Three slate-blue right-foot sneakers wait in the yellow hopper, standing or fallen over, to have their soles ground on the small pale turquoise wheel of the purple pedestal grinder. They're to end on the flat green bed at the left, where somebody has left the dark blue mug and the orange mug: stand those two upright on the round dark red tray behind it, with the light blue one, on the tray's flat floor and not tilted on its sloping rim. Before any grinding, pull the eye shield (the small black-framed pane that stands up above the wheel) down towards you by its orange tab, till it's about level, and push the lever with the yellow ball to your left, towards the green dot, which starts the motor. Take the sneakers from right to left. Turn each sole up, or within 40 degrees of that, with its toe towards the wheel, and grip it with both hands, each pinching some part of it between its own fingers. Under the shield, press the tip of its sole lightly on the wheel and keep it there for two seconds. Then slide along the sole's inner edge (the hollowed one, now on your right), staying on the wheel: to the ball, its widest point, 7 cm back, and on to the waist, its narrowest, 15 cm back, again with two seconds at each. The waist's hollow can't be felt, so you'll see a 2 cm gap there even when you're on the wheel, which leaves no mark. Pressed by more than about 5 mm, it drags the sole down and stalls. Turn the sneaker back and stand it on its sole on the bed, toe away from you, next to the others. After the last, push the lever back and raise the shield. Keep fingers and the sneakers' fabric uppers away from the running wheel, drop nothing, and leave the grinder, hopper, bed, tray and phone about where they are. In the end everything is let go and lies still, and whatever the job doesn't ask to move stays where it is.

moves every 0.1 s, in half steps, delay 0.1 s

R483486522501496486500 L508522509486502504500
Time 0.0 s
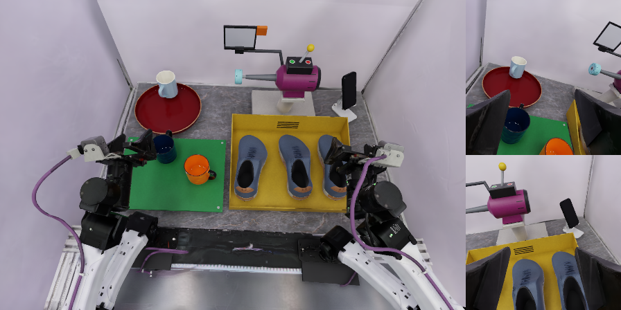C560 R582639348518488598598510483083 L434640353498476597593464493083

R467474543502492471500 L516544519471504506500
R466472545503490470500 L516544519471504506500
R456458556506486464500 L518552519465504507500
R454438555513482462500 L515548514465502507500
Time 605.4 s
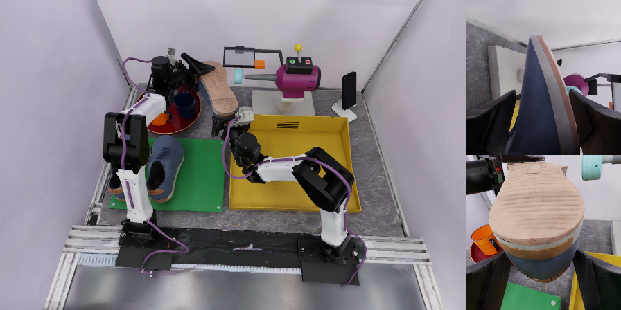C560 R495675399471487595593519531075 L481667439566514573528404492068

R493512492 L488548491480502498490
R493512492 L488548491480502498490
R493512492 L488548491480502498490
R493512492 L488548491480502498490
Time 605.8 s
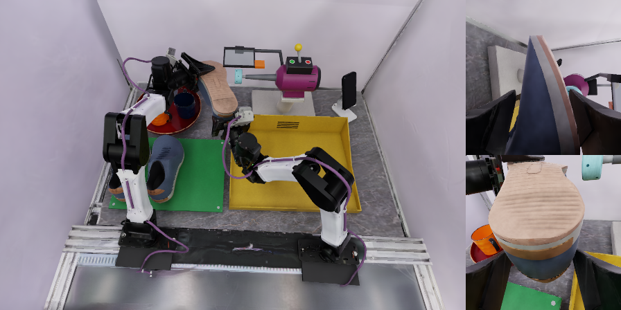C560 R495675399471487595593519531075 L481667439567513573528404492068

R493510492 L488548491480502498490
R500500500500500500490 L500500500500500500490
hold
hold
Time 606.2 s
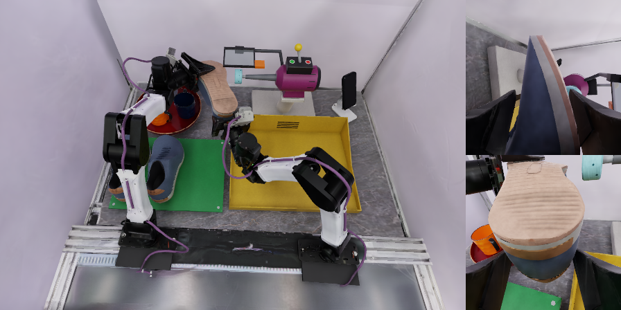C560 R495675399471487595593519531075 L481667439567513573528404491068

L497506499
L497508499
L496508500
L496510500
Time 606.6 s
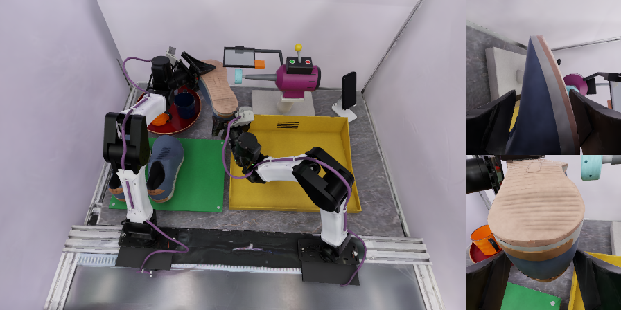C560 R495675400471487595593519531075 L481666439567511573528405489068

L496510500494498501490
L496510500493498500490
L496510500493500500490
L496510500494500501490
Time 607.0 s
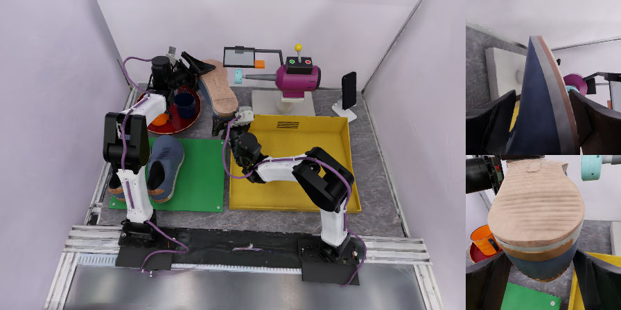C560 R495675400471487595593519531075 L481666439567511573528405489068

L496510500494500501490
L496510500494498501490
L496510500493498500490
L496510500494500501490
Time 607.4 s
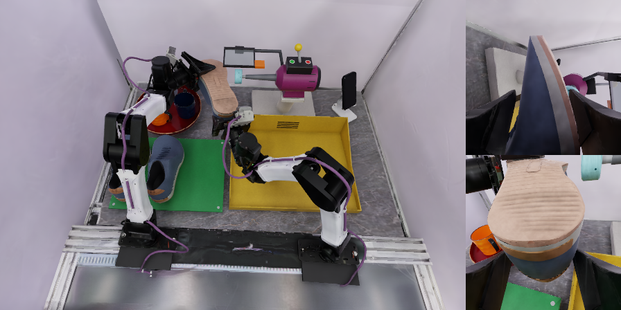C560 R495675400471487595593519531075 L481666439567511573528405489068

L496510500494500501490
L496510500494500501490
L496510500494498501490
L496510500494498501490
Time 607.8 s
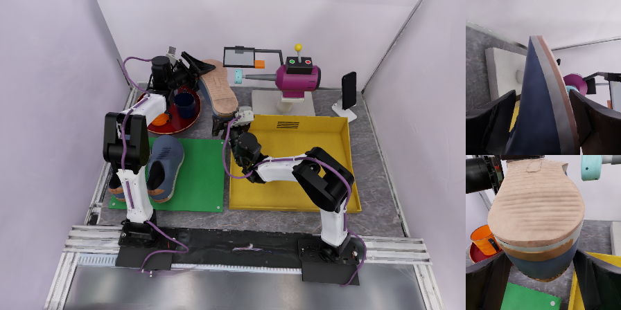C560 R495675400471487595593519531075 L481666439567511573528405489068

L496510500494500501490
L496510500494500501490
L496510500494498501490
L496510500494500501490
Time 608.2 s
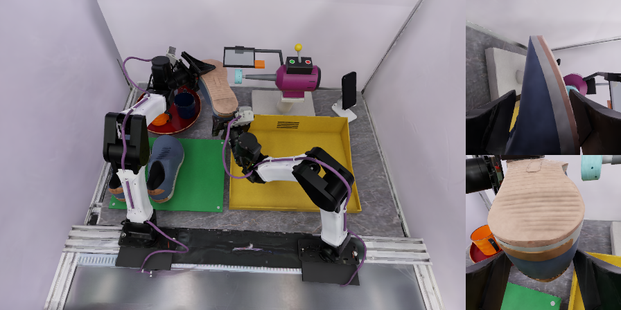C560 R495675400471487595593519531075 L481666439567511573528405489068

L496510500494498501490
L496510500494498501490
L496510500494500501490
L496510500494500501490
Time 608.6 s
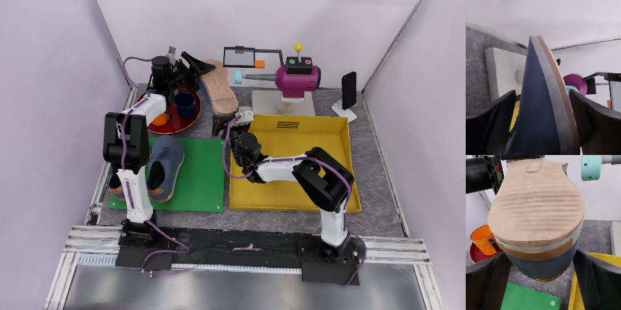C560 R495675400471487595593519531075 L481666439567511573528405489068

L496510500494498501490
L496510500493498500490
L496510500494500501490
L496510500494500501490
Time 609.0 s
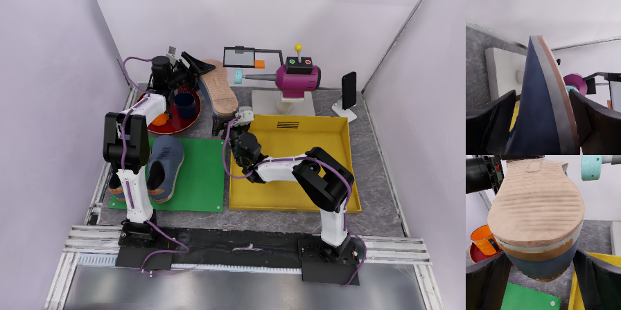C560 R495675400471487595593519531075 L481666439567511573528405489068

L496510500494500501490
L496510500494498501490
L496510500494498501490
L496510500494500501490
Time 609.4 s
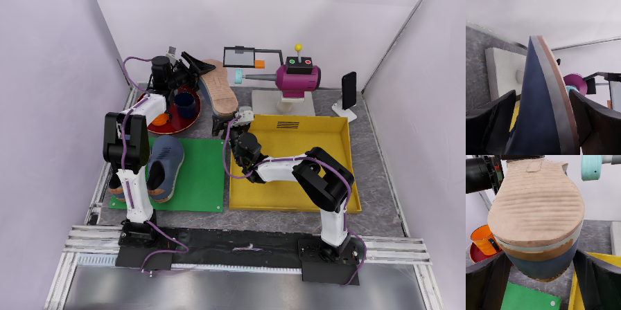C560 R495675400471487595593519531075 L481666439567511573528405489068

L496510500493500500490
L496510500493498500490
L496510500494498501490
L496510500494498501490
L496510500494498501490
L496510500494498501490
L496510500494500501490
L496510500493500500490
L496510500493498500490
L496510500494498501490
L496510500494500501490
L496510500494500501490
L496510500493500500490
L496510500493500500490
L496510500494498501490
L496510500494498501490
L496510500494500501490
L496510500493498500490
L496510500494500501490
L496510500494498501490
L496512500494498501490
L496512500493498500490
L496510500494498501490
L496512500494498501490
L496512500493500500490
L496510500493500500490
L496510500494500501490
L496512500494498501490
L496510500493498500490
L496510500493500500490
L496512500494500501490
L496512500494498501490
L496510500494498501490
L496512500493500500490
L496512500493500500490
L496512500494498501490
L496510500494498501490
L496512500493498500490
L496512500493500500490
L496512500493500500490
L496510500494498501490
L496512500493498500490
L496512500493500500490
L496512500493498500490
L496512500493498500490
L496510500494498501490
L496512500493500500490
L496512500493498500490
L496512500493498500490
L496512500493498500490
L496512500493500500490
L496512500493500500490
L496512500493498500490
L496510500493498500490
L496512500493498500490
L496512500493498500490
L496512500494498501490
L496512500493498500490
L496512500493498500490
L496512500493498500490
L496512500493498500490
L496512500493498500490
L496512500493498500490
L496512500493498500490
L496512500493498500490
L496512500493498500490
L496512500494498501490
L496512500493498500490
L496512500493498500490
L496512500493498500490
L496512500493498500490
L496512500493498500490
L496512500494498501490
L496512500493498500490
L496512500493498500490
L496512500493498500490
L496512500493498500490
L496512500493498500490
L496512500493498500490
L496512500493498500490
L496512500493498500490
L496512500493498500490
L496512500493498500490
L496512500493498500490
L496512500493498500490
L496512500493498500490
L496512500493498500490
L496512500493500500490
L496512500493498500490
L496512500493498500490
L496512500493498500490
L496512500493498500490
L495512499493498500490
L496512500493498500490
L496512500493498500490
L496512500493498500490
L496512500493498500490
L496512500493498500490
L496512500493498500490
L496512500493498500490
L496512500493498500490
L496512500493498500490
L496512500493498500490
L496512500493498500490
L496512500493498500490
L496512500493498500490
L496512500493498500490
L496512500493498500490
L496512500493498500490
L496512500493498500490
L496512500493498500490
L496512500493498500490
L496512500493498500490
L496512500493498500490
L496512500493498500490
L496512500493498500490
L496512500493498500490
L496512500493498500490
L496512500493498500490
L496514500493498500490
L496512500493498500490
L496512500493498500490
L496512500493498500490
L496512500493498500490
L496512500493498500490
L496512500493498500490
L496512500493498500490
L496512500493498500490
L496512500493498500490
L496512500493498500490
L496512500493498500490
L496512500493498500490
L496512500493498500490
L496512500493498500490
L496512500493498500490
L496514500493498500490
L496512500493498500490
L496512500493498500490
L496512500493498500490
L496512500493498500490
L496514500493498500490
L496512500493498500490
L496512500493498500490
L496512500493498500490
L496512500493498500490
L496512500493498500490
L496514500493498500490
L496514500493498500490
L496512500493498500490
L496512500493498500490
L496512500493498500490
L496512500493498500490
L496512500493498500490
L496512500493498500490
L496512500493498500490
R485500495 L481512495493498500490
R472500491 L467512492493498500490
R473500490500500500514 L470512492493498500490
R478500490500500500508 L475514489493500500490
